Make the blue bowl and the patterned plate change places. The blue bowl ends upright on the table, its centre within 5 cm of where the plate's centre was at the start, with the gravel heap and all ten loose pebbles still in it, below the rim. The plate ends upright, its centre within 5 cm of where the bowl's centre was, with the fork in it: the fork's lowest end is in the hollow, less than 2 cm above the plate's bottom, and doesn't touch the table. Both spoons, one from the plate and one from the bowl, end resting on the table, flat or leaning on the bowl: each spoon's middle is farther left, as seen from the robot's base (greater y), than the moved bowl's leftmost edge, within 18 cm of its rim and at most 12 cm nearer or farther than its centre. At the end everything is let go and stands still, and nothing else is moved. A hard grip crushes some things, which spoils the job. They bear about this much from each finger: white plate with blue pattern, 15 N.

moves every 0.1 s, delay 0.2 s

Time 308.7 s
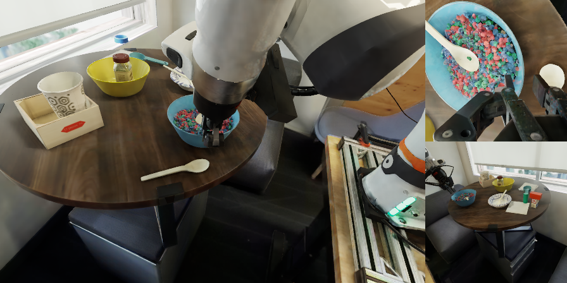C542 R500578345494591541513541410030e605457339

R516491541490480486500
R515493540490479486500
R514494537489479486500
R514493536490479485500
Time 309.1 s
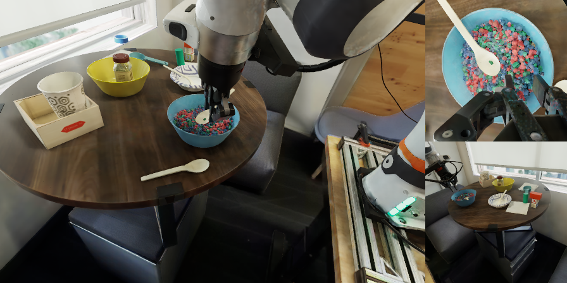C542 R503574356499594533533532411030e609456342

R513492536490479485500
R509491524493485488500
R507491522494486489500
R505492519494487489500
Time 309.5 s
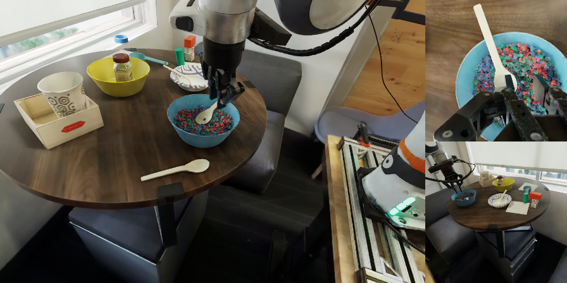C542 R507574368505596526553519418030e610456344

R504493519494488488500
R502495515495491490500
R500496514496492491500
R500497511496493492500
